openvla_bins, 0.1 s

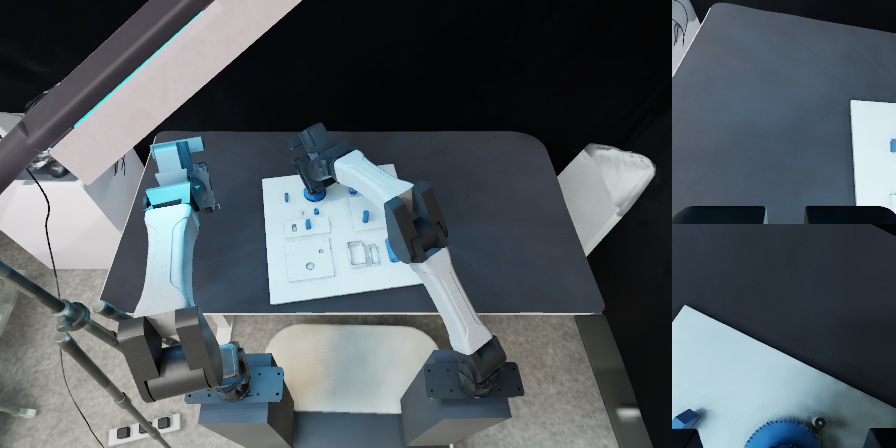R -58 -96 1120, -35 2 94, 82 -48 31, 30. L -285 -37 887, -16 -19 97, 97 -19 12, 0. Camera 917, 0 -55 -84

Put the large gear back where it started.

128 127 126 129 128 128 0 128 128 128 128 128 128 0
